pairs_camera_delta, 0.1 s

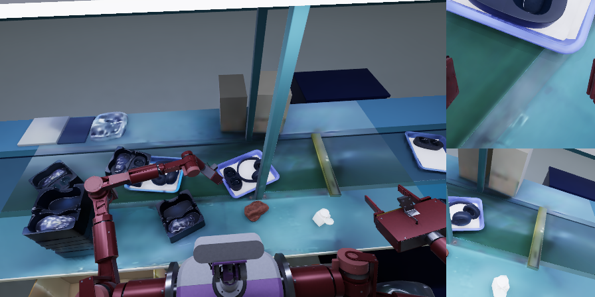R 481 139 694, -9 -45 89, 94 -33 -7, 92. L -38 157 1236, 38 42 82, 70 44 -55, 70. Camera 1215, -1 -65 -76

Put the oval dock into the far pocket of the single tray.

R: rotation rx=+0.0 ry=+0.0 rz=+0.1 | L: position x=+61 y=+10 z=+44 rotation rx=+6.4 ry=+8.8 rz=+5.5 grip=+1
